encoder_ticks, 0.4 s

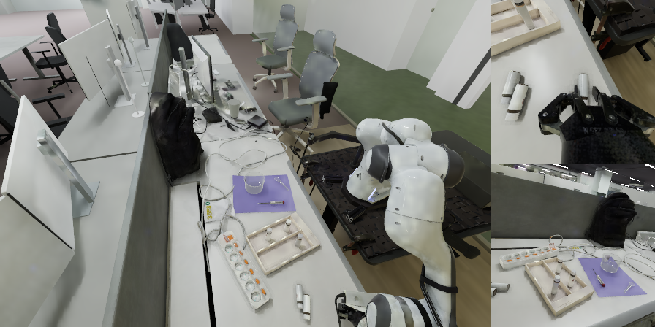R joints 48 56 10 -82 -15 101 -5, 327 423 19, -23 -57 -79, -93 37 0, 41. Camera 746 550 931, -18 -71 -68, -97 25 -1
2595,2687,2159,1112,1874,3197,1991,41

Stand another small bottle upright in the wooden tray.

2595,2698,2157,1125,1874,3195,1989,35
